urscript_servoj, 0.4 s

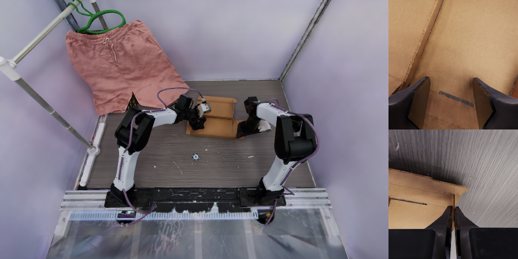R joints 5 105 66 -50 0 85, 310 -242 29, 0 0 -100, -99 -17 0, 1. L joints -32 127 82 -1 33 30, 405 -43 21, 20 -77 -61, -97 -25 0, 55. Camera -116 -7 855, 49 1 -87, -1 -100 -1
servoj([0.0855, 1.8398, 1.1464, -0.8792, 0.0032, 1.4873]) # right
rq_move(253) # right
servoj([-0.5668, 2.2231, 1.4328, -0.0240, 0.5672, 0.5205]) # left
rq_move(99) # left

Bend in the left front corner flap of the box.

servoj([0.1028, 1.9445, 1.2827, -0.9375, 0.0016, 1.1566]) # right
rq_move(255) # right
servoj([-0.5941, 2.2255, 1.4114, -0.0406, 0.5676, 0.5434]) # left
rq_move(100) # left
